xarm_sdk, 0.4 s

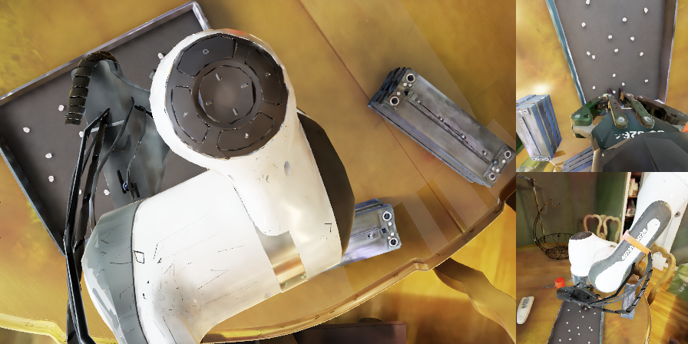R 591 189 20, -1 -1 -100, 96 29 -1, 22. Camera 583 223 681, -9 -15 -98, 2 -99 15
arm.set_servo_cartesian([591.5, 189.4, 20.2, -179.5, 0.2, 106.6])
arm.set_gripper_position(212)

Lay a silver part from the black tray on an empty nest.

arm.set_servo_cartesian([590.3, 188.6, 20.2, -179.8, -0.2, 106.9])
arm.set_gripper_position(0)
